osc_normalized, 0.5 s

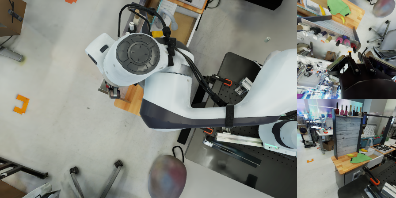R 735 120 592, 29 10 -95, -43 90 -3, 29. Camera 584 162 1259, 2 -5 -100, -91 -42 0

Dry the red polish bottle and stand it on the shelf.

[-0.069, -0.080, 0.150, -0.004, -0.005, 0.005, 0.33]
